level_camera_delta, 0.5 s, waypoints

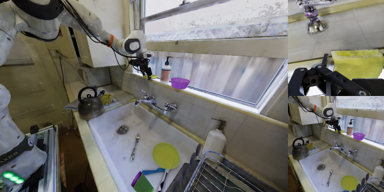R 29 229 769, 22 97 12, -49 0 87, 88. Camera 499, 1 46 89, 100 -1 0

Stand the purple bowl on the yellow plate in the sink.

R492464492500500500500
